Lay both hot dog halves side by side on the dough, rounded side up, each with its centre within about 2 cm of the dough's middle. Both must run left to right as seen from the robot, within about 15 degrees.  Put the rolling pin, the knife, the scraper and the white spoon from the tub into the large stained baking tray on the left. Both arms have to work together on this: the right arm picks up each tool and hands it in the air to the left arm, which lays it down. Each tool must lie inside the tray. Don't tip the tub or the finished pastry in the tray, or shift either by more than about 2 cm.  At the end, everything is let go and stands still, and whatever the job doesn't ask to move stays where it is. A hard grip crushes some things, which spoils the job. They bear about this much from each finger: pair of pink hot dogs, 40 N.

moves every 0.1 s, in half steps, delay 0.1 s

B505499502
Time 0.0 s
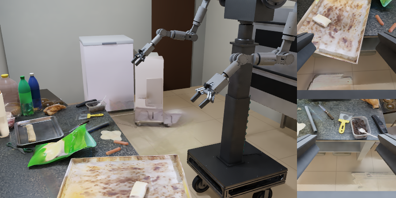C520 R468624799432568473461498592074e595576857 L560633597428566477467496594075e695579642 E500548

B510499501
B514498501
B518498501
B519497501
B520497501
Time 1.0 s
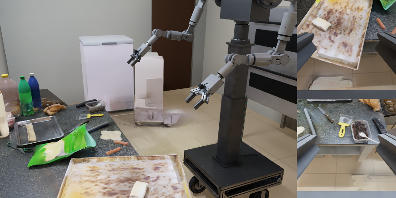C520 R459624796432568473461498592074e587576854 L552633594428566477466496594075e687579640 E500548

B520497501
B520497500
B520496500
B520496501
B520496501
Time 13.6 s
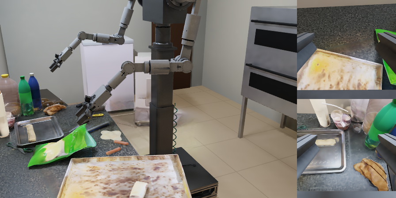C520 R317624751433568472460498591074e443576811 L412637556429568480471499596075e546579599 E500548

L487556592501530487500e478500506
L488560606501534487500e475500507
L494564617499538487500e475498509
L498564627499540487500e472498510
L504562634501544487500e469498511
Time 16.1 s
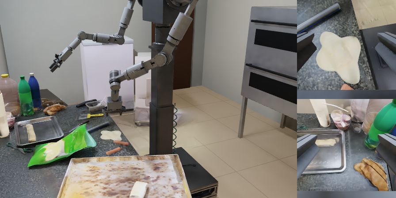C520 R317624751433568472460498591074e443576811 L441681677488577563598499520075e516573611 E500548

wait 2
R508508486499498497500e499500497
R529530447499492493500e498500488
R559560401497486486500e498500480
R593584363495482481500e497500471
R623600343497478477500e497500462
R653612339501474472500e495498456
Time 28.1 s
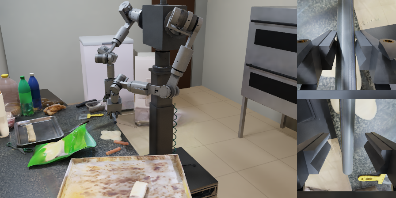C520 R438677699498599513402501480047e433601762 L440686680487577563598500520022e522613597 E500548

R498486499 L503494493
hold
hold
hold
hold
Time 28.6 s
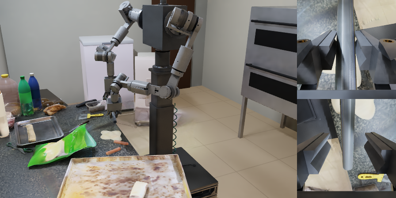C520 R438674699498599513402501480047e430599762 L441684679488577563598500520022e522613595 E500548

hold
hold
hold
L501500498502496501490e509504499
L502500490509488499490e533510499
L507506473514480497490e560516502
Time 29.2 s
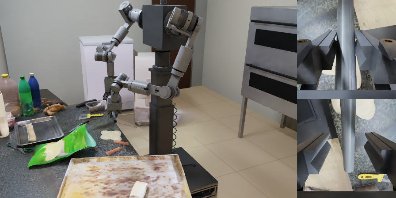C520 R438674699498599513402501480047e430599762 L440684679486576564597500522022e525613594 E500548

L510510452519468497490e588520503
L515518424521458496490e614518503
L524528386519450495490e632512506
L539540351513442495490e647502512
L560550317507438494490e654490515
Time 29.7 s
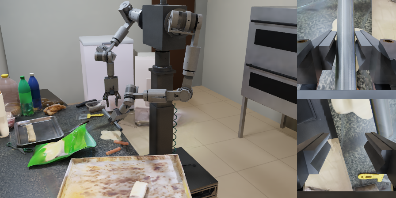C520 R438674699498599513402501480047e431599762 L444688657463565566583490555022e551616595 E500548

L587554289498438495490e653476519
L614552272492440494490e646466520
L636544275486446492490e632458521
L643532291482452490490e613454521
L636518321482462490490e592456519
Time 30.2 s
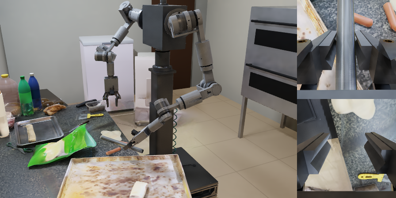C520 R438674699498599513402501480047e431599762 L471700599438571534541492591022e587609600 E500548

L613508366486472492490e567464515
L568502420491484496490e539478510
L529500469494494498490e516490504
L506500492
hold
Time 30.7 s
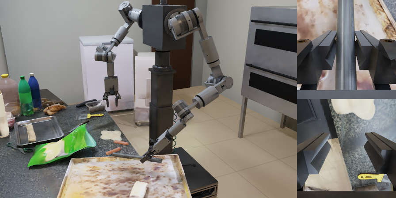C520 R438674699498599513402501480047e431600762 L491702575437576516525499597022e601602603 E500548

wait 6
R497508497496504498500e501506507
R483528488488516493500e505520530
R459552485478530486500e510536559
R422570495471542487500e511548585
R378582522470554494500e516550605
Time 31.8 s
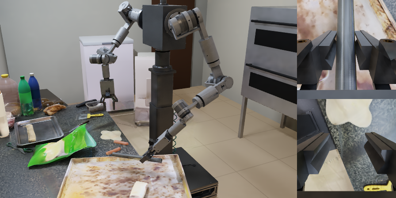C520 R431681695506600499400506496047e432605771 L491702575437576516524500597022e601602603 E500548

R341588562474558500500e521546613
R321584604479556508500e522538616
R323572633487552516500e524528608
R357554630494540515500e520518585
R414532589498522510500e511508550
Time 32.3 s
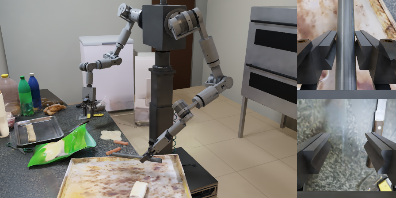C520 R387701718493597478410503543047e437614798 L491702575437576516524500597022e601602603 E500548

R470512535500508504500e505504519
R495504507
hold
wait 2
R502512505508500497500 L500512500
R505522509515500491500 L500522500
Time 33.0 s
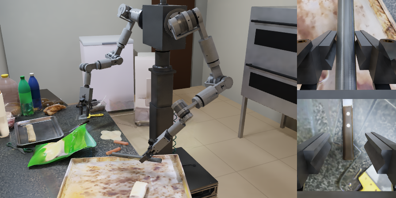C520 R380705726489597480413500549047e437615803 L490702575437576516525500597022e600602603 E500548

R505522509517500490500 L502522501
R505522509517500492500 L500522500
R505524509517500492500 L500524500
R503522508517500490500 L498522499e495502485
R501522503511500494500 L498520499e495502485
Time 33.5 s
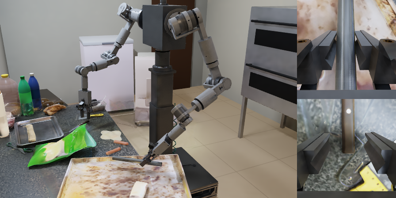C520 R382711729498600496413500550047e431611793 L491708575437576516524500597022e598604603 E500548

R500526500505500498500 L500520500
R503528503503500497500 L499520502
R501520503503498497500 L500516500
R500514500 L500512500
R499512497 L500512500
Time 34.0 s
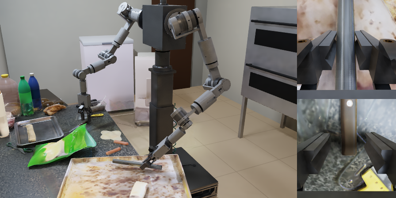C520 R382717730501600501413500550047e427609787 L491713576437576516524500597022e596604601 E500548

R500508500500500500460 L498506499500500500520
R500502500500500500460 L498502499502500501520
R500500500500500500465 L500502500500500500518
R500500500500500500479 L500502500500500500505
R500502500500500500479
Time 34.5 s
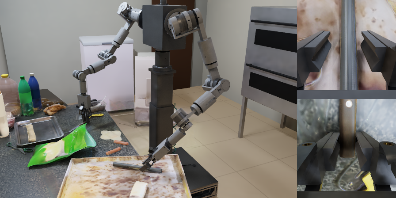C520 R382718730501600501413500550022e427608786 L491714575437576516524499597041e596605600 E500548

R500502500500500500479
hold
R500488500 L502488501
R500478500 L502476501
R498474499 L501474498
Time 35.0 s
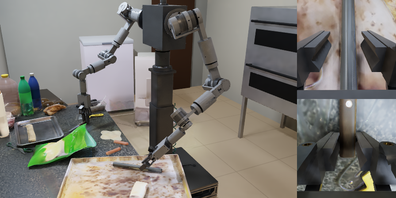C520 R382716729501600501413500549022e427608786 L490712575437576516524499597041e596604600 E500548

R500474500 L502476501
R500476500 L502478501
R500476500 L500476500500500500507e517488492
R500474500 L500474500500500500507e517488490
R500474500 L503476499498500499505
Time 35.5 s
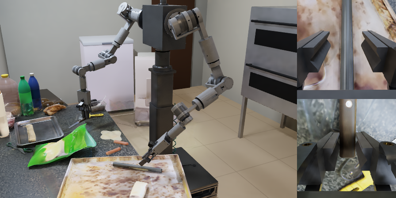C520 R383709729501600501413500549022e428609788 L490705575437576516524499597044e600602600 E500548

R500474500 L503476499
R500476500 L503476499
R500488500 L502488501
hold
hold
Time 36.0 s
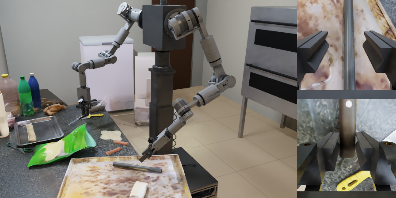C520 R383704729501600501413500549022e427609789 L490699575437576515524500597046e602600600 E500548

hold
L489502515504502502500e494506498
L458502552508510501500e476518496
L420496601514518502500e447536497
L389486644520526504500e422548499
L369472679522534505500e397554497
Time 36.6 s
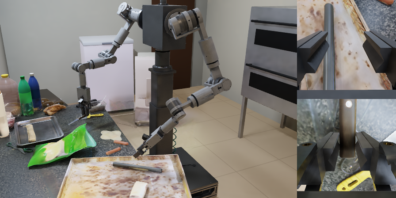C520 R383704729501600501413500549022e427609789 L479699591438574528533492594046e594605600 E500548

L364456703523542503500e374554499
L370438712517550501500e352550500
L383422709511554500500e338540503
L402416693502556501500e329524508
L420412666491554501500e326508510
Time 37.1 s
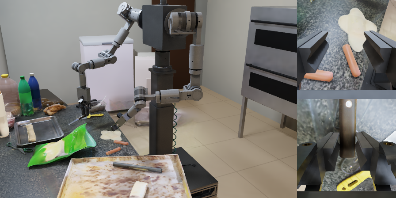C520 R383704729501600501413500549022e427609789 L447684646459566563570478568046e558616600 E500548

L436416634480552500500e329492514
L446422601473546502500e334476516
L453426569468540504500e349464518
L457432540465534505500e366456519
L458440517466524507500e388454518
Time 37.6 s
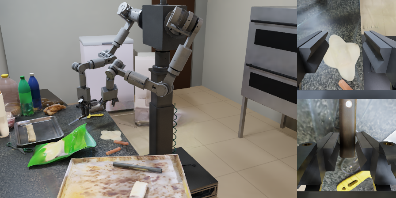C520 R383704729501600501413500549022e427609789 L433663676487581558593488536046e516612604 E500548

L465450507470516509500e413458515
L472464499476512505500e438466513
L482478497486506503500e462478508
L492490499e488494502
hold
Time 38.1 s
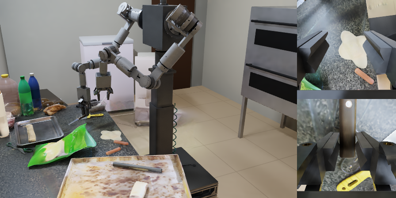C520 R382704729501600501413500549022e427609788 L425653677489591541596499526046e496603608 E500548

hold
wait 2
R514484478498492499490e503500493
R553440422492466499490e511498474
R600390371487438499490e520496454
R639356357485424500490e526492439
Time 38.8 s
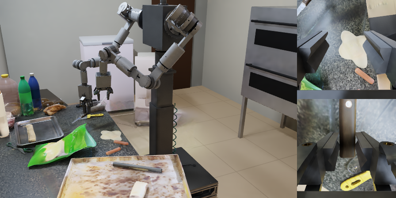C520 R390694719502600498405502532022e429609785 L425653677489591541597499526046e496602608 E500548

R654348376484420502490e529490441
R638372415487430505490e526492450
R590422456491454505490e517494470
R534472486497482501490e505498487
R505496498
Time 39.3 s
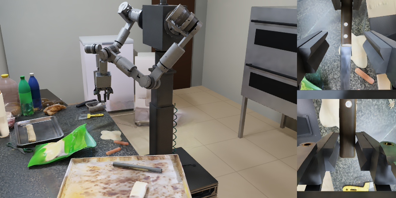C520 R423664695504599488403501475022e435607773 L425653677489591541596499526046e496603608 E500548

hold
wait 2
L501512503
L501524507
L501528509e500500480
L501528509e496496474
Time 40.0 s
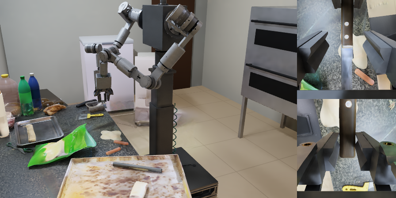C520 R423664695504599488403501474022e435607773 L426656678490591541596499526046e497603608 E500548

L500528504
Re484498506 L499526508
Re482498507 L501524509
L501522507e497496481
L501512503500502500460e493494480
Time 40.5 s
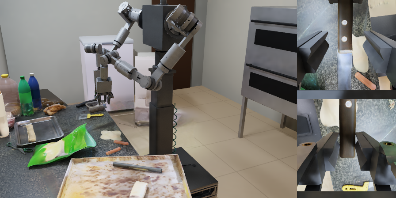C520 R422663696504599488403501474022e433606773 L426663681490591541596499526046e497603606 E500548

L499502497500502500460
L500500500502500501465
L500500500500500500481
L499500502500500500481
L502502501500500500481
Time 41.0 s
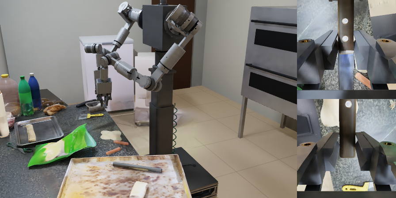C520 R423664695504599488404501473022e433606773 L426664680490591541597499526019e496602604 E500548

R500500500500500500517
R500500500500500500517
R500502500500500500516
R500502500500500500506
hold
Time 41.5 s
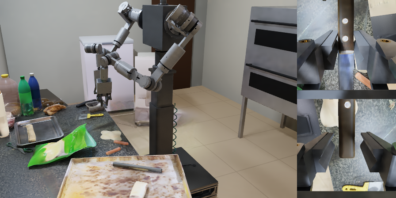C520 R423663695504599488403501474037e432606773 L426664680490591541597499526019e496602603 E500548

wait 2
R497492507500500500505 L501494494
R496482514500500500505 L504488486
R496478516 L504486484
R496478516 L503486484e494492469
R496480516 L503486484e493492466
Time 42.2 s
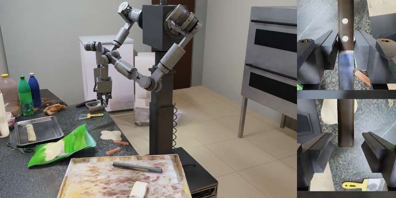C520 R422660698504599488404500474040e431606774 L427661678490591541597499526019e496602602 E500548

R496480516 L503486482
R496480514e482496507 L504486484
R497490507e484498506 L503494493
hold
hold
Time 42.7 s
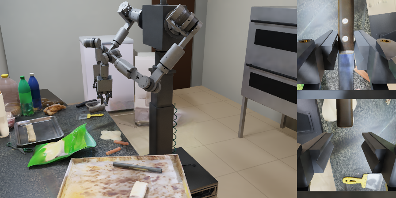C520 R421655701504599488403501474040e428605775 L428658675490591541597499526019e496601597 E500548

hold
L493500495502496501490e503504497
L477502484506488502490e511508494
L456504466510478502490e521514492
L438506441514468504490e529518488
L424512413516460504490e539522484
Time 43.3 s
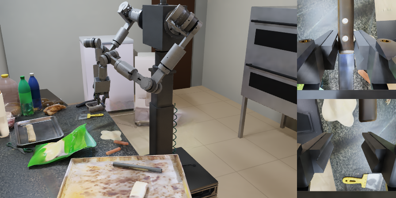C520 R421655701504599488403501474040e428605776 L420658670483588545593499537019e499603595 E500548

L420522381516452504490e546526483
L425534349516444504490e555528482
L437546317514440504490e562528483
L458560287512438503490e565528484
L486570266507436503490e572526485
